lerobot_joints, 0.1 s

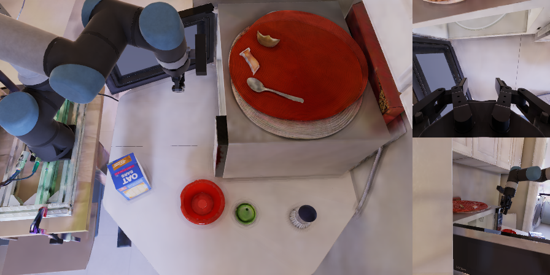R joints -201 -94 106 -97 -69 -19, 485 49 321, 6 36 -93, -5 -93 -36, 51. Camera 515 -454 925, 4 44 -90, 100 -8 1
{"j1.pos": -201.4, "j2.pos": -94.3, "j3.pos": 105.9, "j4.pos": -97.1, "j5.pos": -69.1, "j6.pos": -18.7, "grip.pos": 60}

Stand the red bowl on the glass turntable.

{"j1.pos": -216.4, "j2.pos": -84.7, "j3.pos": 108.8, "j4.pos": -102.6, "j5.pos": -61.3, "j6.pos": -23.2, "grip.pos": 60}
